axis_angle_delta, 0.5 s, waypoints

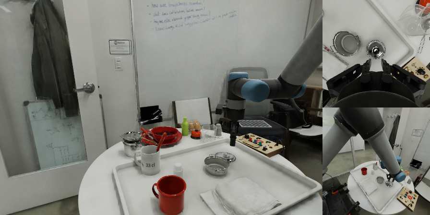R 616 -153 96, 0 0 -100, 61 -79 0, 34. Camera 135 480 452, 85 -47 -25, -49 -87 -3

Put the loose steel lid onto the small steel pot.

position: 1.9 1.8 -5.1; rotation: -0.18 -0.55 0.82 0.2
